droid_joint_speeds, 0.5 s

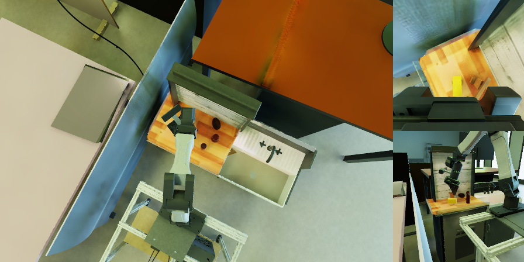R joints 22 109 70 -35 -13 -41, 337 148 88, 15 31 -94, 91 -42 1, 43. Camera 196 27 1287, 14 7 -99, 44 -90 0

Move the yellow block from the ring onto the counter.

[0.02, 0.15, -0.18, 0.39, -0.09, -0.02, 0.42]
